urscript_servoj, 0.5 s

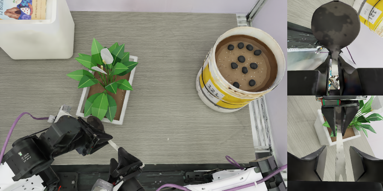R joints 104 77 63 -16 62 -16, 69 46 278, 75 62 -23, 59 -47 65, 46. L joints -50 50 59 -56 4 -99, 129 80 252, 38 -57 -73, 60 -45 67, 11. Camera 3 0 1054, 31 -4 -95, -1 -100 4
servoj([1.8204, 1.3373, 1.0985, -0.2784, 1.0793, -0.2734]) # right
rq_move(124) # right
servoj([-0.8662, 0.8768, 1.0380, -0.9702, 0.0741, -1.7340]) # left
rq_move(224) # left

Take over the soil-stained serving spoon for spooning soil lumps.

servoj([1.7233, 1.3303, 1.0339, -0.1542, 0.9693, -0.3611]) # right
rq_move(125) # right
servoj([-0.8662, 0.8768, 1.0380, -0.9702, 0.0741, -1.7313]) # left
rq_move(255) # left
